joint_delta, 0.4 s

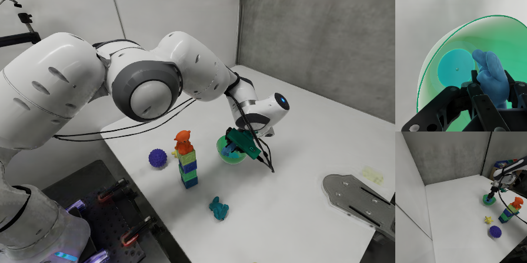R joints -10 63 -1 -75 28 120 -41, 667 -35 65, -14 44 -89, -19 87 46, 31. Camera 180 -409 733, 46 57 -68, 75 -66 -5

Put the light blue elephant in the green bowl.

R496501505498504515484514
